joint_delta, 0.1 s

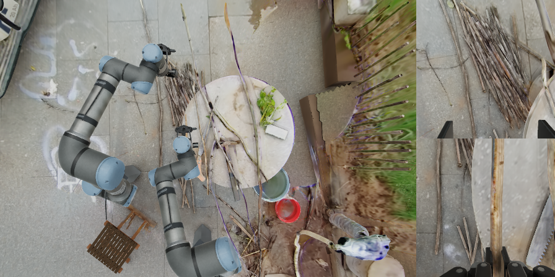R joints -31 -117 -93 -60 90 15, 442 123 91, 0 0 -100, 69 -72 0, 12. L joints -71 -111 -81 -78 91 -14, 642 432 219, -1 1 -100, 54 -84 -1, 87. Camera 487 10 1507, 4 4 -100, 64 -77 0

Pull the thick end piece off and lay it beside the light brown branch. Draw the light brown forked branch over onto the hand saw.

R480378634488500483488 L512501501500495509499
